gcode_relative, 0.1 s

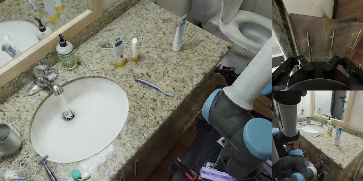R 232 -354 -106, 89 6 -46, -46 7 -88, 85. Camera 144 503 921, 31 -48 -82, -84 -54 0

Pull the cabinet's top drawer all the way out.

G91 G1 X2.3 Y-0.1 Z-1.6
